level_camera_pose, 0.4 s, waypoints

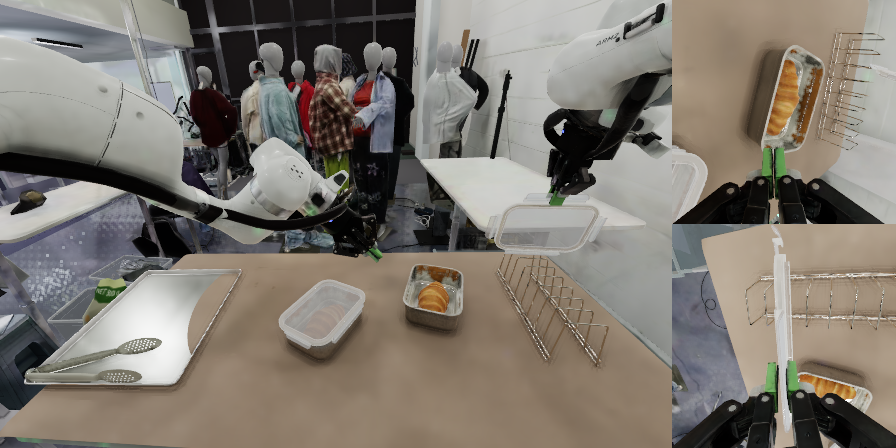R 455 231 581, 4 97 25, -18 26 -95, 6. L 75 353 583, 67 74 -3, 74 -67 -3, 0. Camera 504, -2 42 91, 100 5 0
R614558395504597525482526405006 L519588396567574497574433497000

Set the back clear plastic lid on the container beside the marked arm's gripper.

R598555394488593534513536408000
